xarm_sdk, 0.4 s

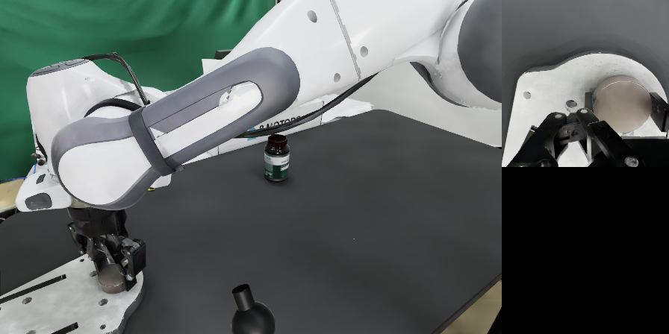R 607 499 32, 0 -1 -100, -90 -44 0, 55. Camera 148 564 471, 70 -52 -49, -60 -80 0
arm.set_servo_cartesian([607.0, 499.2, 32.0, 179.8, -0.3, -64.1])
arm.set_gripper_position(550)

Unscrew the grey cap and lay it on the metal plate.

arm.set_servo_cartesian([606.6, 499.7, 29.9, 179.8, -0.3, -64.1])
arm.set_gripper_position(212)
